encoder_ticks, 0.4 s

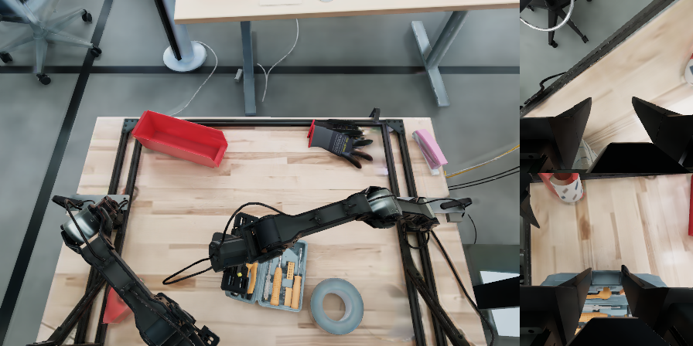R joints 18 134 128 -61 11 24, -130 73 143, 7 44 -90, 99 -15 0, 41. L joints -46 122 99 -67 0 77, -295 179 77, 0 0 -100, 55 84 0, 65. Camera -309 -19 1014, 43 2 -90, 1 -100 -2
2254,3571,3504,1359,2179,2319,41,1527,3433,3171,1290,2044,2923,65

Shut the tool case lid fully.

2262,3531,3477,1327,2169,2332,35,1527,3433,3170,1290,2044,2923,65
